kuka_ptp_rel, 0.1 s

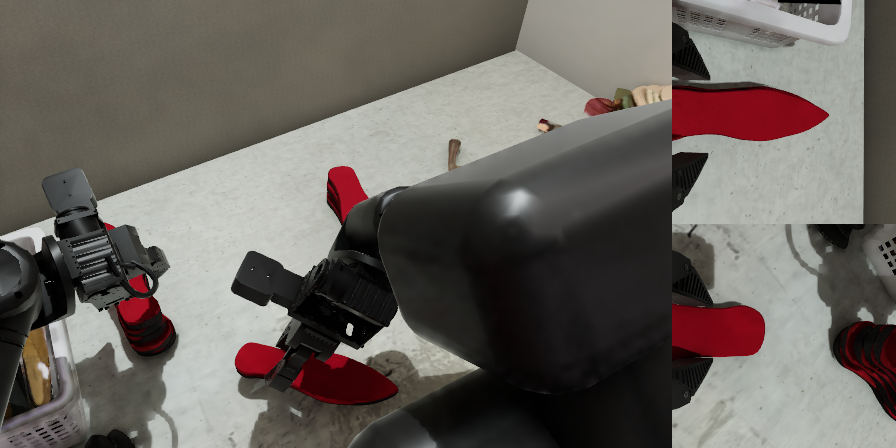R joints -43 -25 60 -109 -101 69 -58, 364 50 59, 28 32 -91, 76 -65 0, 49. L joints -41 40 -31 -96 114 58 75, 556 213 125, 47 1 -88, 5 -100 1, 68. Camera -13 152 766, 61 -31 -73, -46 -89 0

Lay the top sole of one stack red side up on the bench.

R: PTP_REL {A1 -0.11, A2 -0.01, A3 0.02, A4 0.01, A5 -0.06, A6 0.15, A7 0.12}
R: GRIP(6.3)
L: PTP_REL {A1 -0.59, A2 0.54, A3 -1.20, A4 -0.02, A5 0.27, A6 -0.87, A7 -0.59}
L: GRIP(67.1)
